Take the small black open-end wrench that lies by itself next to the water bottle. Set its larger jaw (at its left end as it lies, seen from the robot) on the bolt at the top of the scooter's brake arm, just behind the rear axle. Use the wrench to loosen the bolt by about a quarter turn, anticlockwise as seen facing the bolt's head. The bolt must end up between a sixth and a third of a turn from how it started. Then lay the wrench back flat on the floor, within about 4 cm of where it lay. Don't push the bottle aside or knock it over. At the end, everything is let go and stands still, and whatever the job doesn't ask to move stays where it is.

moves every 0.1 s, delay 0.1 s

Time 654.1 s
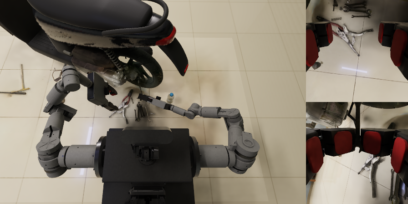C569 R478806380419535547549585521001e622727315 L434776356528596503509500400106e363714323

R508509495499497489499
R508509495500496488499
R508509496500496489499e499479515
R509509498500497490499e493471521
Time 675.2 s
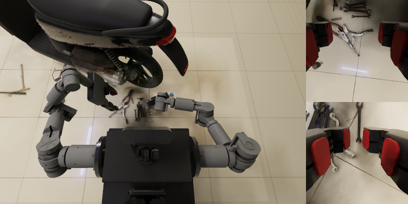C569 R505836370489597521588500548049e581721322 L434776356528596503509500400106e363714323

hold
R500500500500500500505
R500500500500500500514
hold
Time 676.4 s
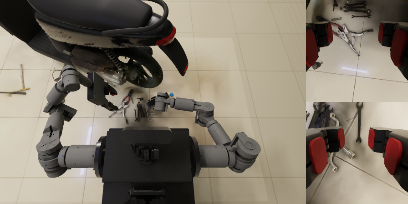C569 R505836370489597521588500548058e581721322 L434776356528596503509500400106e363714323

R500500500500500500506
R500500500500500500513
hold
R500500500500500500512
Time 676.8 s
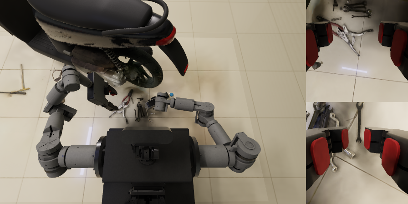C569 R505836370489597521588500548052e581721322 L434776356528596503509500400106e363714323

hold
hold
R500500500500500500513
hold
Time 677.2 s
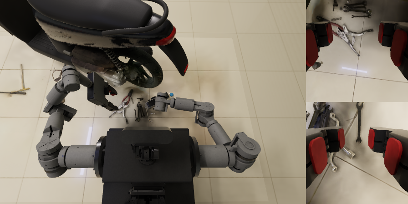C569 R505836370489597521588500548058e581721322 L434776356528596503509500400106e363714323

R500500500500500500506
R500500500500500500513
hold
R500500500500500500511
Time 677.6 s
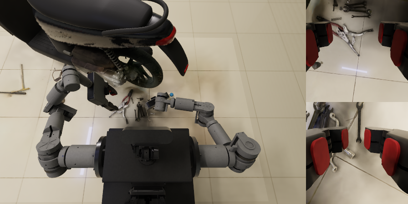C569 R505836370489597521588500548051e581721322 L434776356528596503509500400106e363714323

hold
hold
R500500500500500500515
hold
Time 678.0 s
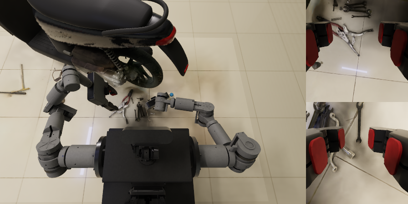C569 R505836370489597521588500548059e581721322 L434776356528596503509500400106e363714323

hold
R500500500500500500517
hold
R500500500500500500507
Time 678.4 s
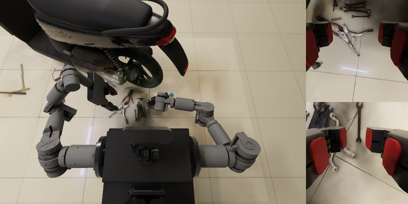C569 R505836370489597521588500548050e581721322 L434776356528596503509500400106e363714323

R500500500500500500510
hold
R500500500500500500513
hold
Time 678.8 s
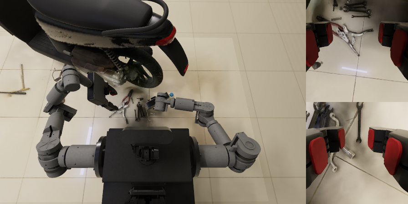C569 R505836370489597521588500548060e581721322 L434776356528596503509500400106e363714323

hold
R500500500500500500514
hold
hold
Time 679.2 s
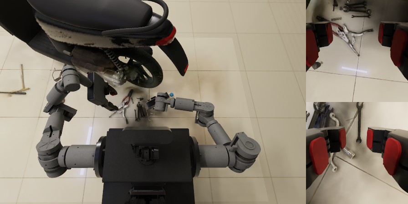C569 R505836370489597521588500548051e581721322 L434776356528596503509500400106e363714323

R500500500500500500513
hold
R500500500500500500509
R500500500500500500505
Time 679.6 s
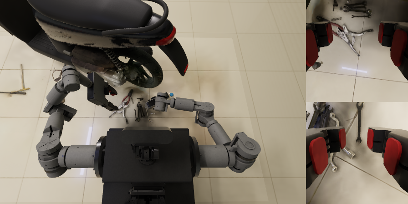C569 R505836370489597521588500548058e581721322 L434776356528596503509500400106e363714323

hold
R500500500500500500514
hold
hold
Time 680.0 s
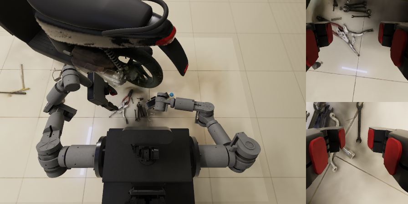C569 R505836370489597521588500548048e581721322 L434776356528596503509500400106e363714323

R500500500500500500514
hold
R500500500500500500506
R500500500500500500513
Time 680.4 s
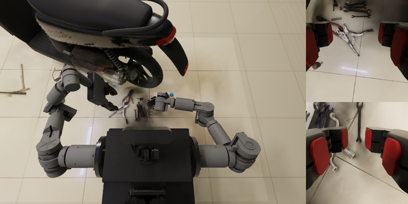C569 R505836370489597521588500548054e581721322 L434776356528596503509500400106e363714323

hold
R500500500500500500512
hold
hold
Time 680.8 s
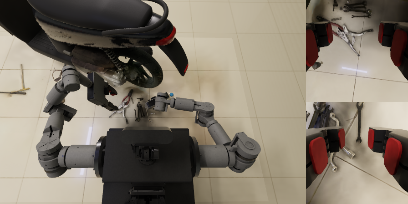C569 R505836370489597521588500548049e581721322 L434776356528596503509500400106e363714323

R500500500500500500514
hold
hold
R500500500500500500516
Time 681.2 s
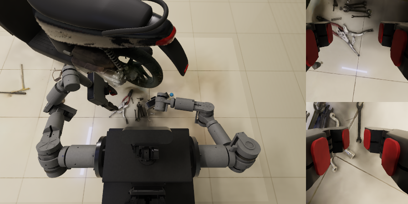C569 R505836370489597521588500548051e581721322 L434776356528596503509500400106e363714323

hold
R500500500500500500509
R503501495500503500540
R506501490499507500540
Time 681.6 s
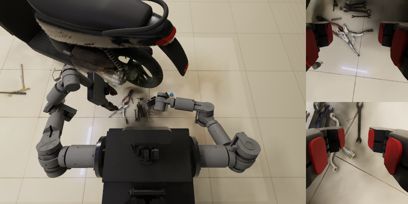C569 R505836369489597521588500548071e582721322 L434776356528596503509500400106e363714323

R509502489498508500528
R507502492499505500510
R507502492499505499500e500510494
R507502489498507499500e499511493
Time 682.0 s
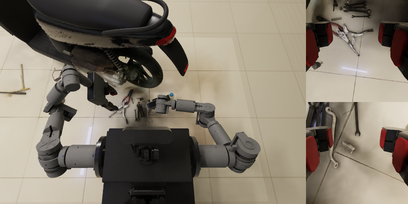C569 R508837366491598520592500540106e583723321 L434776356528596503509500400106e363714323

R509503488498508499500
R506501492499506500500
R506501491499506500500
R507502490498507500500
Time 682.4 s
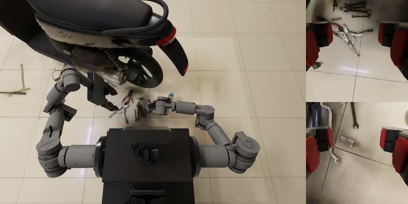C569 R511838361494598519595500530106e583726319 L434776356528596503509500400106e363714323

R509502489498507499500
R506502492499505500500
R506503491499505500500
R508504490499506500500
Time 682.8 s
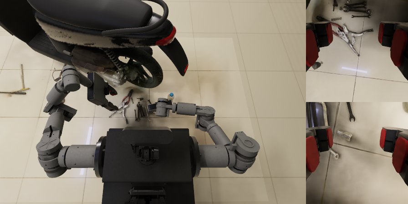C569 R514838357496598517598500522106e584727318 L434776356528596503509500400106e363714323

R508505489499507499500
R508505489498507499500
R507505489498506500500
R507505489499506500500
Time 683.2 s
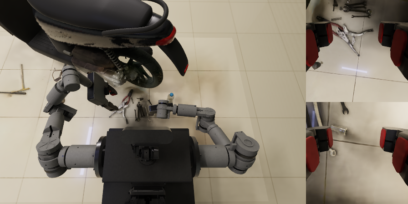C569 R517840353498599515599500512106e586730316 L434776356528596503509500400106e363714323

R508505489499506500500
R509505490499506499500
R508505489498506499500
R506504490498505500500
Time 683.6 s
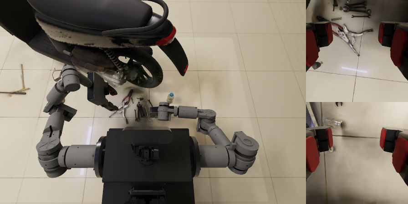C569 R520842349500599514600500503106e587732315 L434776356528596503509500400106e363714323

R504503494499504500500
R503506497
R502508499
R502509499
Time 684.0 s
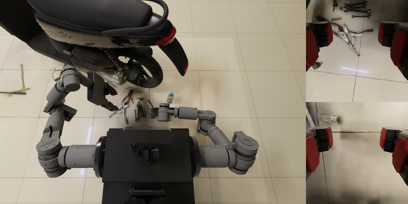C569 R521844346500599512600500499106e588733314 L434776356528596503509500400106e363714323

R501508499
R500507499
R501506499
R501505499e502497503
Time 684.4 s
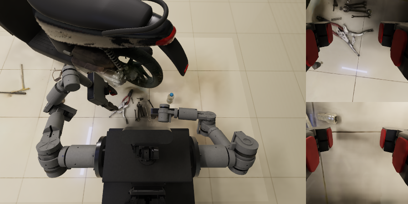C569 R522847346500599512600500498106e588734313 L434776356528596503509500400106e363714323

R501505500e502497503
R500504500
R500504500
R500504500
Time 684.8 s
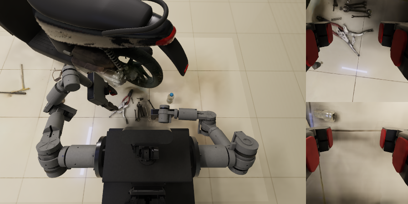C569 R522849345501599512600500499106e588734313 L434776356528596503509500400106e363714323

R500503500
R500502500
R500503499
R501503500
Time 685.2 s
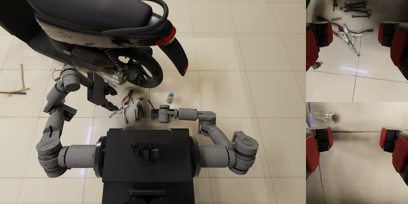C569 R522850346500599512600500498106e588734313 L434776356528596503509500400106e363714323

R500503500
R500503500
R500503500
R500503500
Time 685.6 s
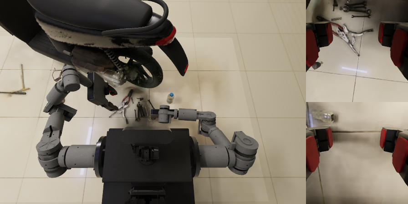C569 R522852346500599512600500498106e588735313 L434776356528596503509500400106e363714323

R500503500
R500504500e501497503
R500503500e501496504
hold
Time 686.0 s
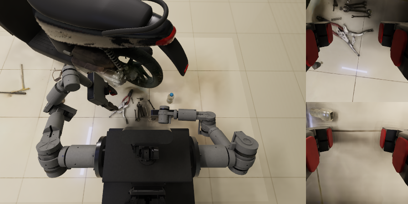C569 R522853345500599512600500499106e588734313 L434776356528596503509500400106e363714323

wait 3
R500500501
R500500502
R500500503
R500500504
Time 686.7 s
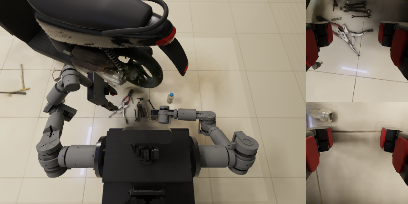C569 R523854346501599512600499498106e588734313 L434776356528596503509500400106e363714323

R500500503
R500500502
R500500502
R500500503
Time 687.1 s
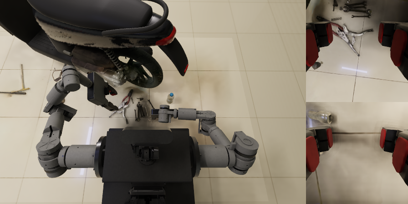C569 R523854346501599512600499499106e588733314 L434776356528596503509500400106e363714323

R500500503
R500500503
R500500503
R500500504
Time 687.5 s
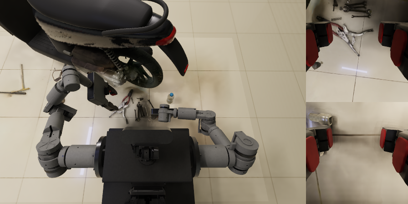C569 R523854348501599512600499499106e587733314 L434776356528596503509500400106e363714323

R500500503
R500500503
R500500502
R500500502e500495504
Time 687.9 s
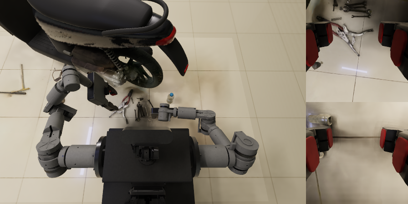C569 R523854349501599512600499499106e587733314 L434776356528596503509500400106e363714323

R500500503e500495504
R500500504
R500500502
R500500502
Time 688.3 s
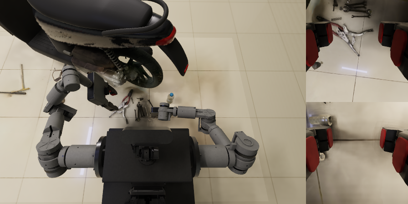C569 R523853350501599512600500498106e587731315 L434776356528596503509500400106e363714323

R500500503
R500500502
R500500502
R500500503
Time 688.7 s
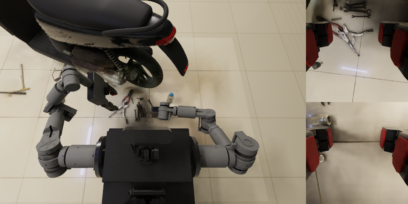C569 R523854351501599512600499498106e587731315 L434776356528596503509500400106e363714323

R499500502
R499500502
R500500502
R500500503
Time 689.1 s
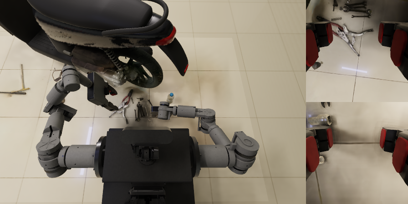C569 R523854352501599512600499498106e586731316 L434776356528596503509500400106e363714323

R500500503
hold
hold
hold
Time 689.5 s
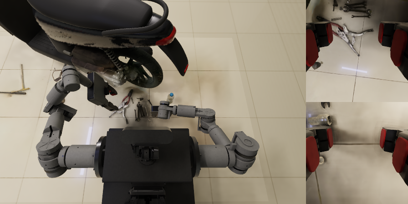C569 R523854353501599512600499499106e586730316 L434776356528596503509500400106e363714323

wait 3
R500488499
R499475497
R502460500
R506450504
R508449504
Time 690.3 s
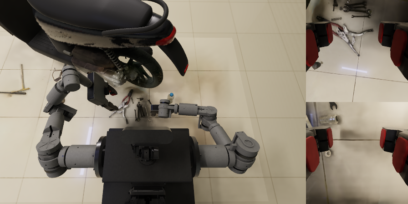C569 R522841352500599512600500499106e588727319 L434776356528596503509500400106e363714323

R507451502
R504472500e503498502
R502492501e500505497
hold
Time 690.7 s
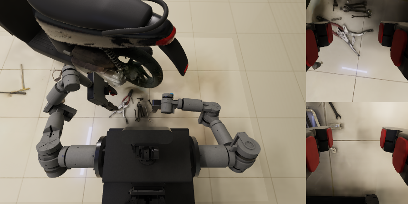C569 R524825354500599513600500498106e591722322 L434776356528596503509500400106e363714323

hold
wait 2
R506501501502497501500
R511502502503494501500
R515503503503493501500
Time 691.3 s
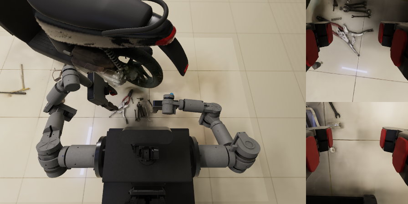C569 R526826354499599514600501501106e594724321 L434776356528596503509500400106e363714323

R515503503503493501500e523514491
R513503502503494501500e520515489
R514503501502494501500
R515503502503494501500
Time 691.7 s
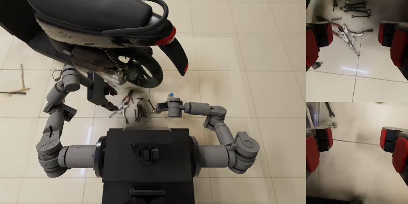C569 R532827354496598518599502512106e602728319 L434776356528596503509500400106e363714323

R515503503503494501500
R515503503503493502500
R513502502503494502500
R514503502503495501500
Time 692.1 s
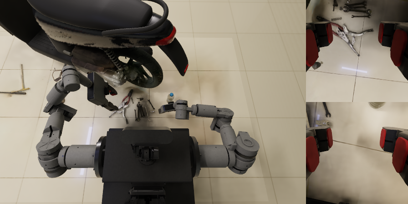C569 R538828356492597522598503521106e613730316 L434776356528596503509500400106e363714323

R514503503503494501500
R514503502503493501500
R515503503503493501500
R514502502502494501500
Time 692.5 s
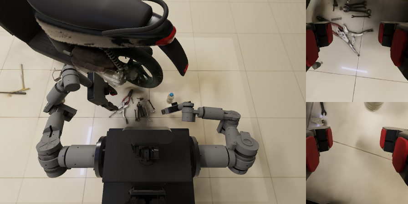C569 R543829357488596525595504530106e622730312 L434776356528596503509500400106e363714323

R513503504503494501500e521504485
R512504506503493502500e521505483
R513505506503493502500
R513505506503493501500
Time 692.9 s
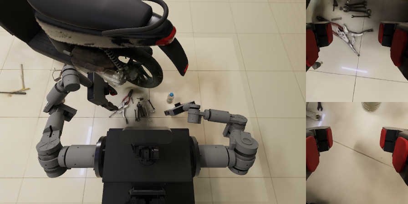C569 R548831358484595527592504540106e631731306 L434776356528596503509500400106e363714323

R510504505503495501500
R508504507503495501500
R508505509503494501500
R509505510503493502500
